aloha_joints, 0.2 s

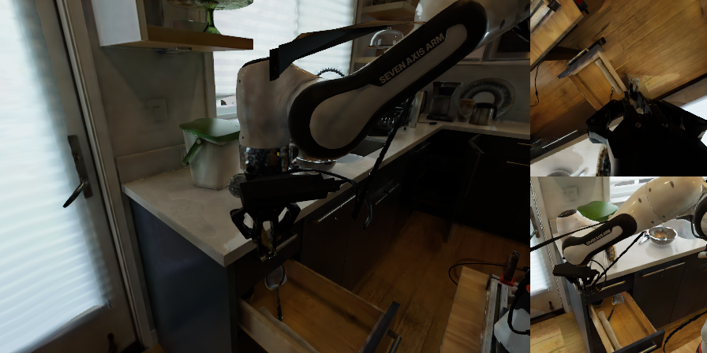R joints 15 7 21 -118 -6 124 73, 462 327 90, -1 -3 -100, 55 83 -3, 21. Camera 167 664 419, 62 -69 -37, -74 -67 1
[0.261, 0.130, 0.375, -2.062, -0.099, 2.166, 1.268, 0.25]

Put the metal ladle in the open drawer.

[0.250, -0.005, 0.379, -2.235, -0.038, 2.187, 1.161, 0.00]
